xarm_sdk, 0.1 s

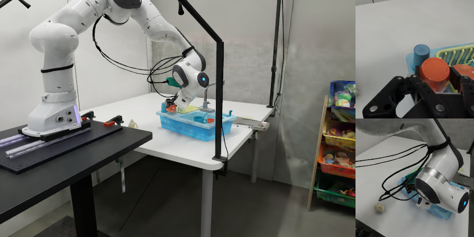R 543 -194 146, 43 74 -51, 87 -50 0, 52. Camera -643 -901 468, 84 47 -28, 49 -87 0
arm.set_servo_cartesian([543.0, -194.3, 146.4, 179.9, -59.4, 60.0])
arm.set_gripper_position(506)

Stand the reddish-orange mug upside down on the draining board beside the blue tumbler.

arm.set_servo_cartesian([541.7, -195.8, 148.3, 179.9, -59.0, 59.9])
arm.set_gripper_position(115)
